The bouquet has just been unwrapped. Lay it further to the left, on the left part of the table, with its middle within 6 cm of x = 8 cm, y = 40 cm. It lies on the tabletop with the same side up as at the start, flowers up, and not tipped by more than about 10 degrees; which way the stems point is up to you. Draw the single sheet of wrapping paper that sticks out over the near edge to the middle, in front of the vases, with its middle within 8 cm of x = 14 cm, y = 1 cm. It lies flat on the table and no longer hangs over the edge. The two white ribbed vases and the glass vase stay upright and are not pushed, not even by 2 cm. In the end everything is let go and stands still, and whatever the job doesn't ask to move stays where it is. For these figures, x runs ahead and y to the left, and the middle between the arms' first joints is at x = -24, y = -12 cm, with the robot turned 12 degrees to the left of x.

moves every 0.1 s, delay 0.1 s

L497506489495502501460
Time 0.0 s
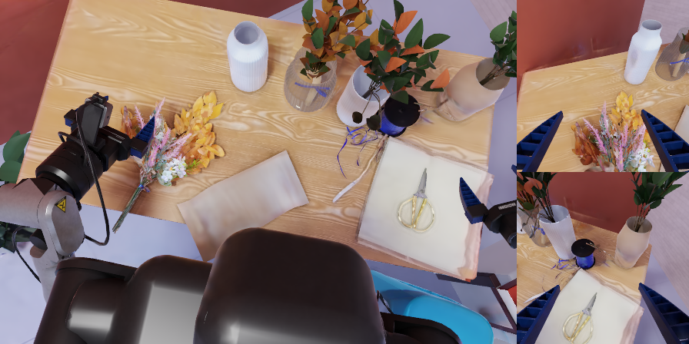C580 R616725290482559579597497524102e608670172 L436726322533556576592501460102e420718213

L494513479490505502460
L489520470485507504473e459476488
L488525465482507504492e453469487
L488531462481508505500
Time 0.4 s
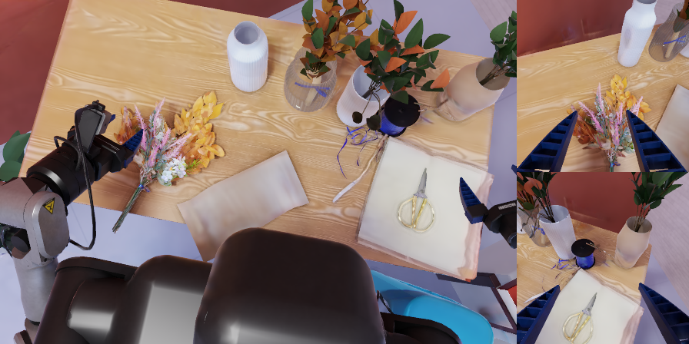C580 R616725290482559579597497524102e608670172 L433733311536570561588496452062e411712211

L489533463481508505500
L490533467484507504500e475475491
L491533470487506503500e477473488
L492533472488505502500
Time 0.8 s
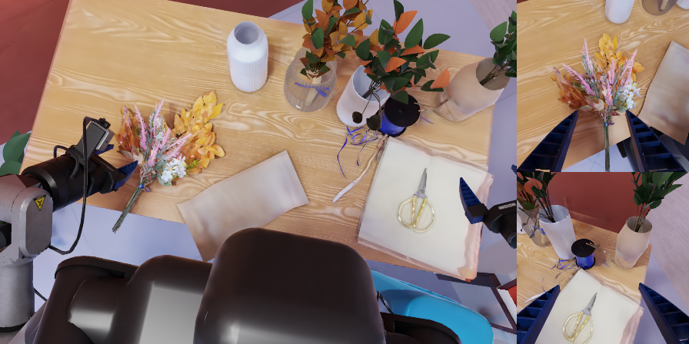C580 R616725290482559579597497524102e608670172 L428746298536584540583491445062e400703208

L494529477490504502500
L496523482492503501500e486482498
L496520485493503501500e482478499
L497513490496502501500
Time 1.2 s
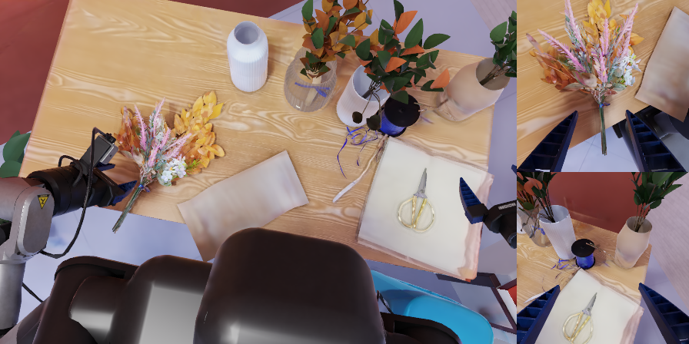C580 R616725290482559579597497524102e608670172 L426756291536589528580486442062e395697206

L499505496
hold
hold
hold
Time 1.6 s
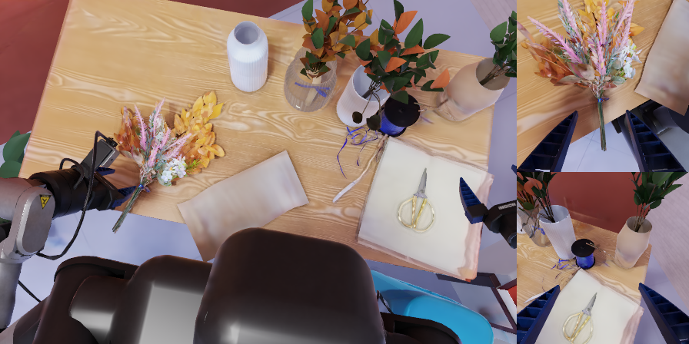C580 R616725290482559579597497524102e608670172 L426757290536589527580486442062e394695207

hold
L502513502
L504525503500499500500
L506537504e503506505
L507543505499499500500e504509507
L506543502
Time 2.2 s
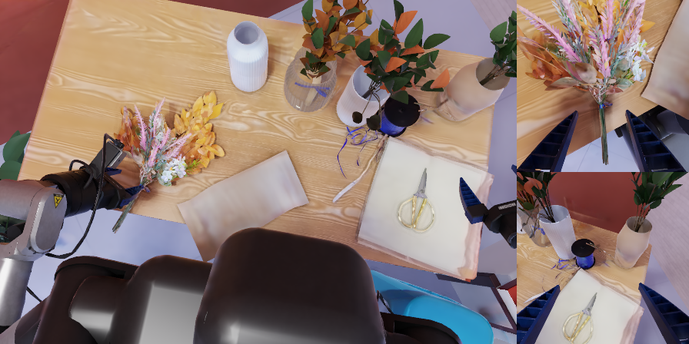C580 R616725290482559579597497524102e608670172 L427771291534590528581486443062e396699208

L507538503
L505532502
L504528501
L504521501
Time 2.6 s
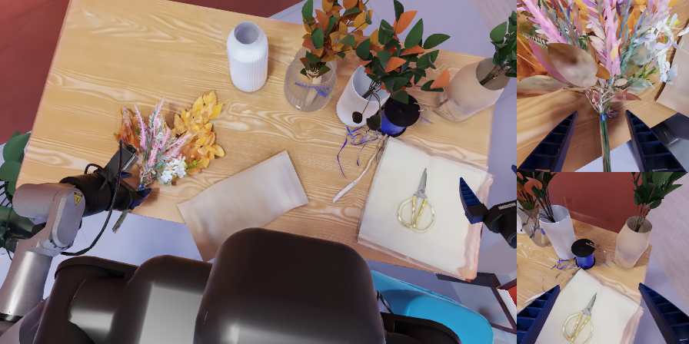C580 R616725290482559579597497524102e608670172 L428784292535590527581486443062e399703210

L503516501
L502508502
L501503501
hold
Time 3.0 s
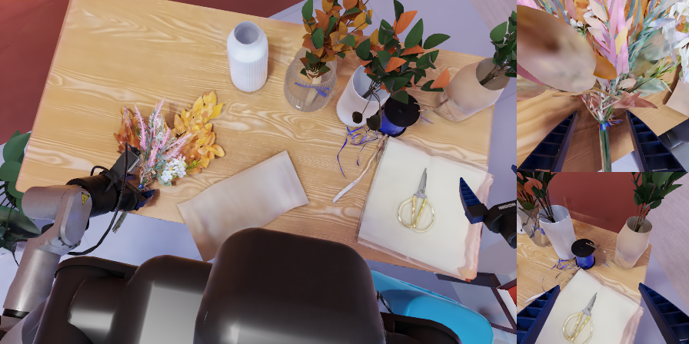C580 R616725290482559579597497524102e608670172 L429788292535590527581486443062e401705211

hold
hold
L501500501501499500460
L500500500501499500460
L500500499500500500460
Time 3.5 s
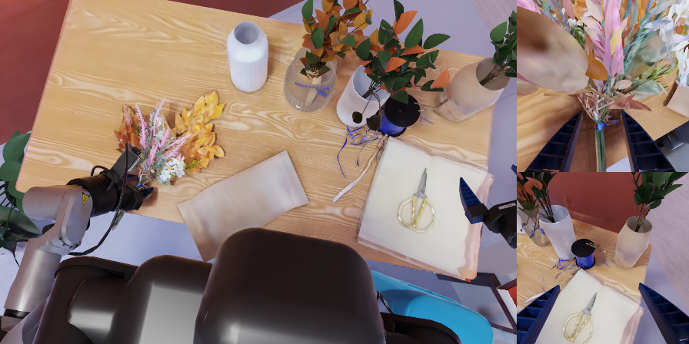C580 R616725290482559579597497524102e608670172 L429789292535590528581486444032e401705211

L500499500500500500469
L500499501500500500474
L500500501500500500474
L500500501500500500474
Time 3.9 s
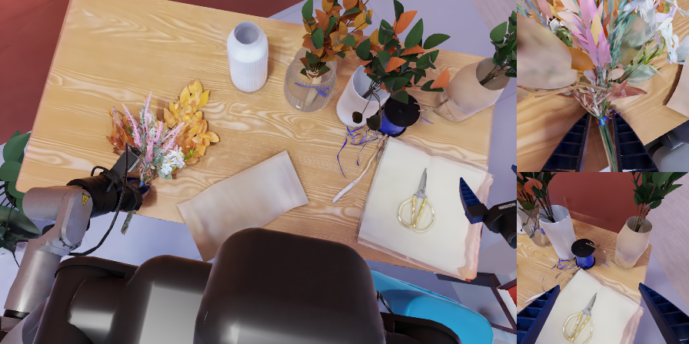C580 R616725290482559579597497524102e608670172 L429788293535590528581486443026e401705211

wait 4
L498489501
L496479501
L483474509
L473475515
L460483525
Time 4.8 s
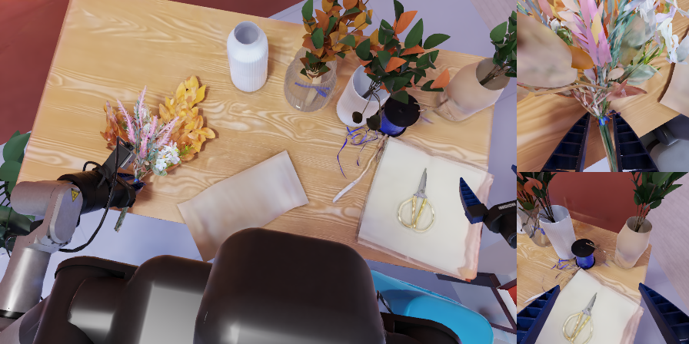C580 R616725290482559579597497524102e608670172 L424779295535590527581485444026e397702214

L453492531
L455498535
L463500537
L473505534
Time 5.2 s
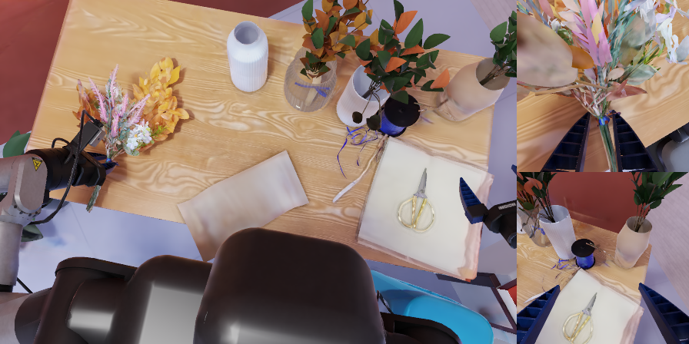C580 R616725290482559579597497524102e608670172 L407778309535590527581486443026e393700226

L479511529
L488517519
L493520512
L498519505
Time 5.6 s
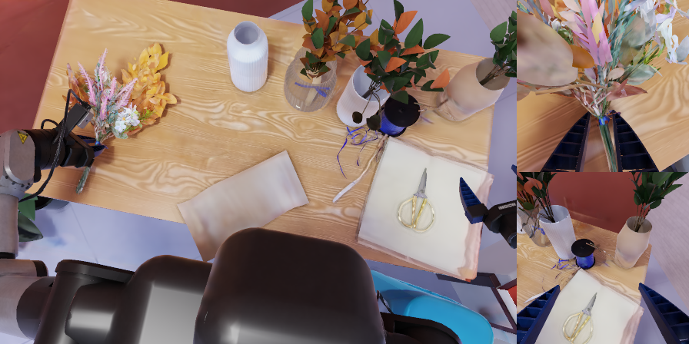C580 R616725290482559579597497524102e608670172 L401784317534590528581486443026e394701238

L500515502
L501508501
L501503501
hold
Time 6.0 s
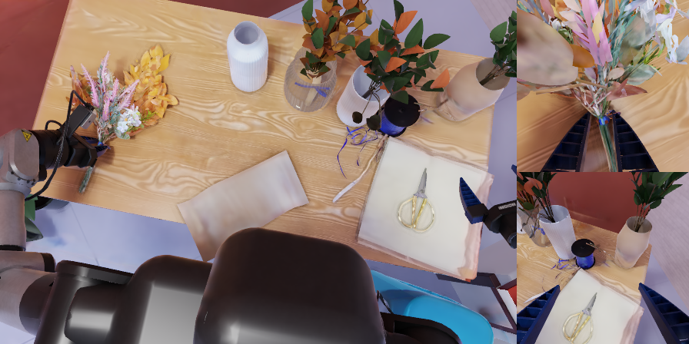C580 R616725290482559579597497524102e608670172 L401788318535590528581486444026e396703240

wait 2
L500501500500500500536
L500500500500500500536
L500500500500500500530
L500500499500500500510
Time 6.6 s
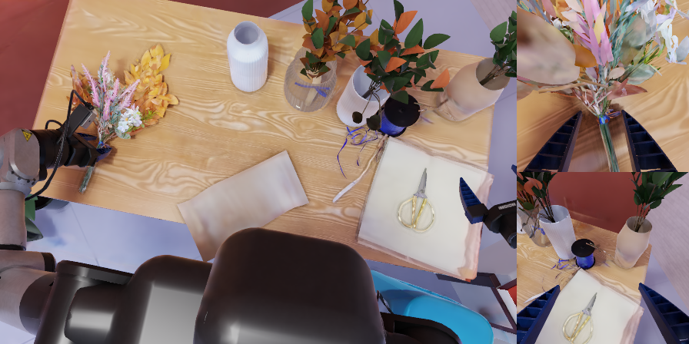C580 R616725290482559579597497524102e608670172 L401788318535590528581486444060e395703240

hold
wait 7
R488504497499496500500 L497492498
R477508495499492499500 L494484495
R463513492498487499500 L490474493
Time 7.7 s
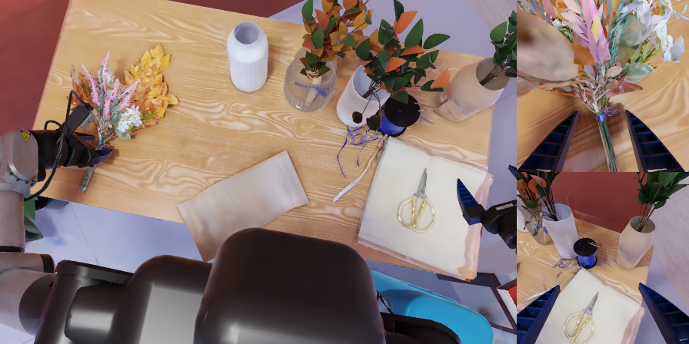C580 R612727289479560577596497529102e608671173 L400785317535590528581486444061e394701238

R456516491498485499500 L488468490
R448518489498482499500 L487461491
R443520488497480499500 L488457491
R441521488497480499500 L490458494
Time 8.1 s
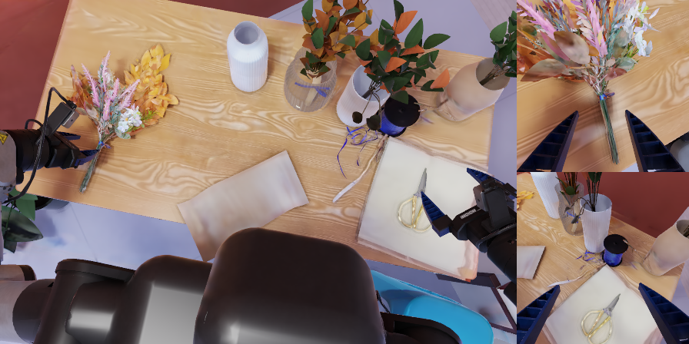C580 R592734285462563567586496552102e609672175 L396770314535589528581486444061e388694233

R440520487497479499500 L492461495e483472491
R439520486497478499500 L493466497e484471493
R439520487497478498500 L493471497
R439520487497479498500 L495477497
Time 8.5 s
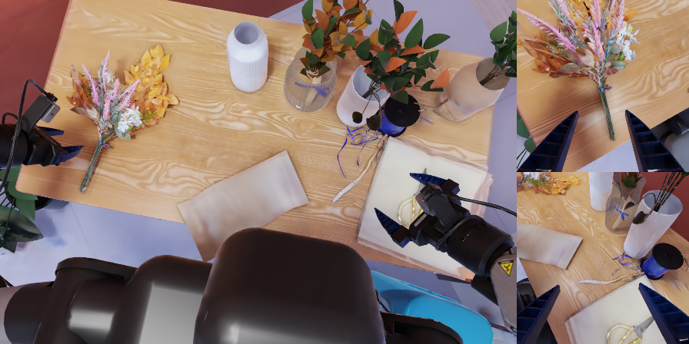C580 R568743281446567551567497575102e612676183 L393756313535590528581486444061e383685230

R439520487497479499500 L496479498
R439520486497478499500 L498488498e492480498
R439519487498478499500 L500496499e493481499
R438519488498478499500 L499502497
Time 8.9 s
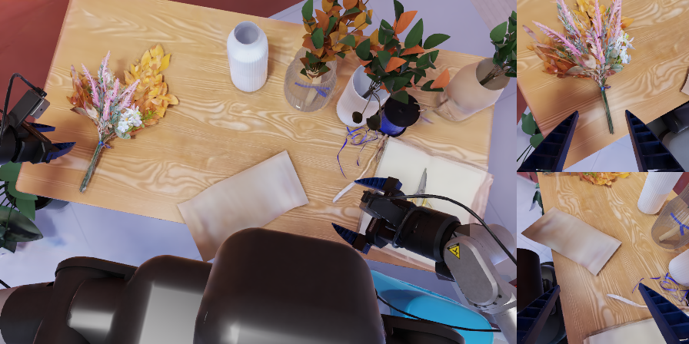C580 R544752276436571529541499591102e613684197 L392750313535589528581486444061e381680229

R439519489497479499500 L500501498
R440522491497479499500
R442526492498478499500
R447530494498483499500 Le497490501
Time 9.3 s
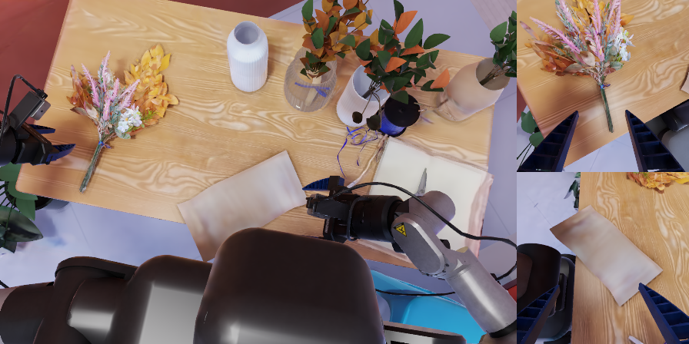C580 R521762273432573506512503599102e605698214 L392751312535590528581486444061e380678229

R452532497498488500500 Le496489501
R459533498499494500500 L499502498
R465534500
R470531500
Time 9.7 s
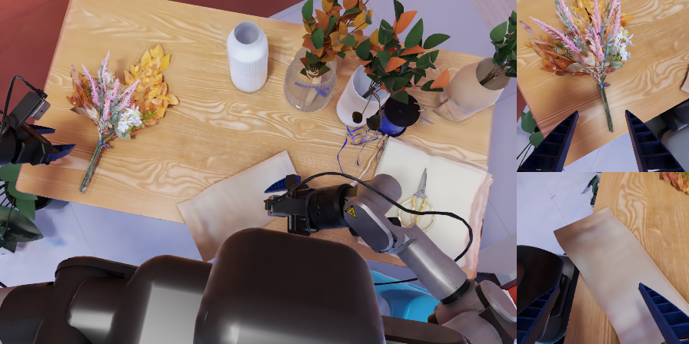C580 R504775273432573499502504600102e593708224 L392751312535590528581486444061e379676230

R475529501
R481525502
R484523501
R488517501
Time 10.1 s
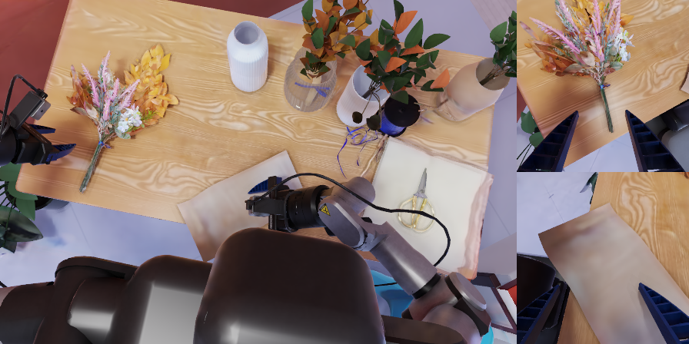C580 R496786274432573498502504600102e584713226 L392751312535590528581486444061e379676230

R491513501 Le498494501
R495507501 Le498494501
R498502500
hold
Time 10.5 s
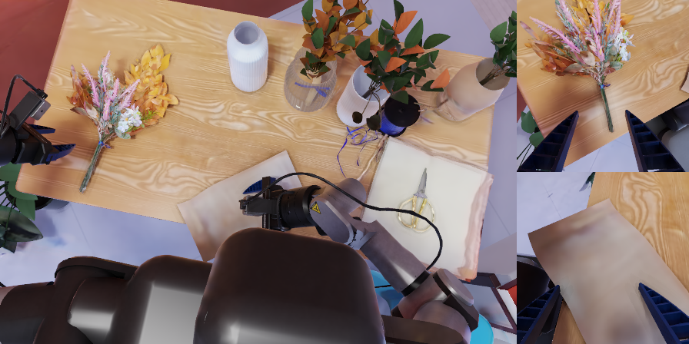C580 R494789274432573498502504600102e581714227 L392751312535590528581486444061e379675230

hold
R499502500
R499504500
R499503500
R500503500
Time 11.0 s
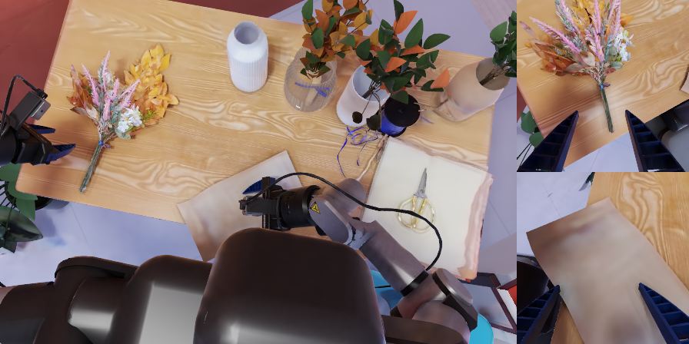C580 R494790275432573498502504600102e580715228 L392751312535590528581486444061e379675230

R499504500
R499505500
R499505499
R500503499
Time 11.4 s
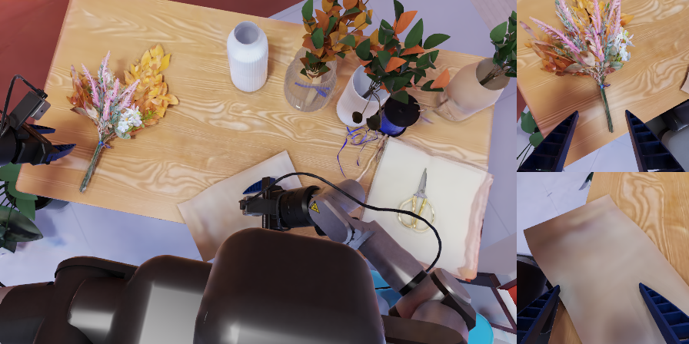C580 R494791275432573498502504600102e580715228 L392751312535590528581486444061e379674230

R500503499
R500500500
hold
hold
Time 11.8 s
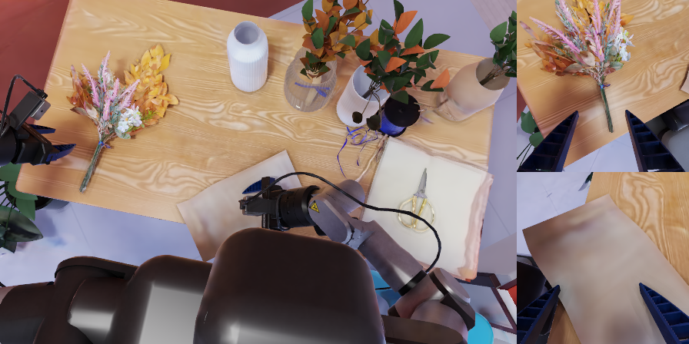C580 R493791275432573498502504600102e579715228 L392751312535590528581486444061e379674230

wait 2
R500502500
R500503500
R500502502
R500502504
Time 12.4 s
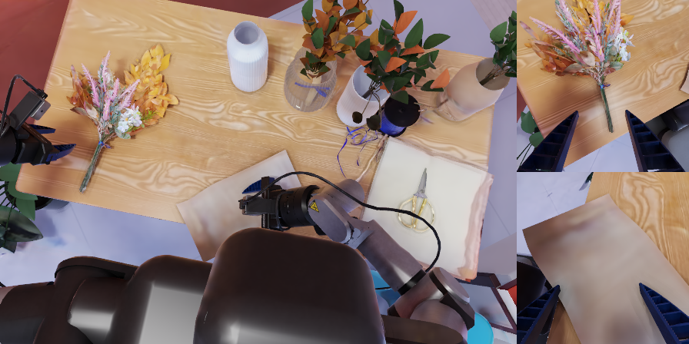C580 R493791275432573498502504600102e579715228 L392751312535590528581486444061e379674230

R501502507
R501502510
R502502514
R502502516
